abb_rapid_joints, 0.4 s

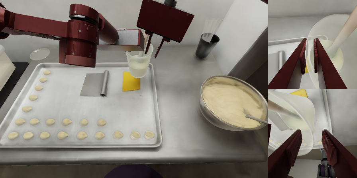R joints 32 86 1 -47 119 100 66, 585 -68 213, -23 25 -94, -35 -92 -16, 32. L joints -45 77 14 -107 -70 66 -94, 619 29 202, 64 -22 -73, -18 -97 13, 8. Base. Head 0 54. Camera 182 1 534, 58 0 -82, 0 -100 0
T_ROB_R: MoveAbsJ [31.7,85.5,0.8,-46.5,119.1,100.4,66.1], vmax, fine, tool0;
T_ROB_R: g_MoveTo 32.3;
T_ROB_L: MoveAbsJ [-44.6,76.6,13.7,-106.6,-70.3,65.7,-94.3], vmax, fine, tool0;
T_ROB_L: g_MoveTo 8.3;
Set_base [0.0,0.0,0.0];
Set_head [0.0,54.3];

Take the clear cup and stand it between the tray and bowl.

T_ROB_R: MoveAbsJ [30.9,85.2,0.4,-47.8,118.9,99.2,66.5], vmax, fine, tool0;
T_ROB_L: MoveAbsJ [-44.6,76.9,13.6,-106.5,-70.4,65.7,-94.4], vmax, fine, tool0;
T_ROB_L: g_MoveTo 3.7;
